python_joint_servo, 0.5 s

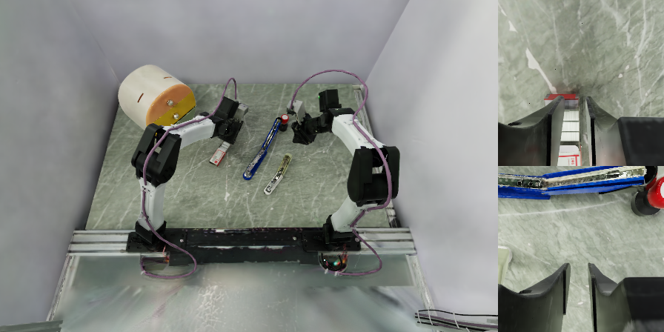R joints 5 97 70 -37 -37 -51, 367 -197 110, 31 62 -72, 90 -44 0, 19. L joints -33 119 83 -21 -2 -2, 416 51 31, 49 -27 -83, -49 -87 0, 21. Camera -185 -7 936, 46 -1 -89, -1 -100 1
right.servo_j([0.079, 1.687, 1.217, -0.653, -0.637, -0.889])
right.gripper.move(0.019)
left.servo_j([-0.575, 2.079, 1.454, -0.364, -0.041, -0.035])
left.gripper.move(0.021)

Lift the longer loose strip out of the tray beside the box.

left.servo_j([-0.583, 2.077, 1.450, -0.363, -0.044, -0.037])
